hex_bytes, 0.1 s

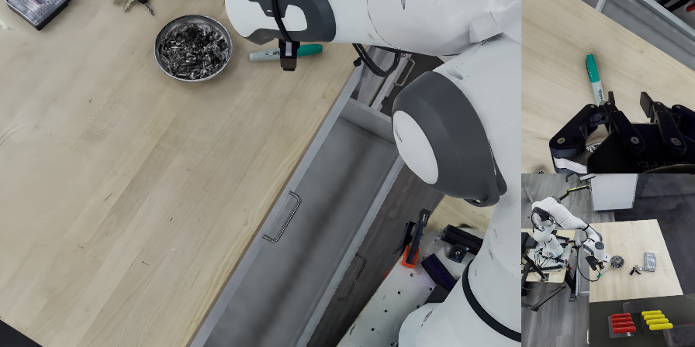R 51 983 620, 4 100 -7, -5 -7 -100, 44. Camera 1057, 0 93 37, 100 0 0

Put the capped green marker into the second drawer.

7F67E17EB8107F57DA7FB
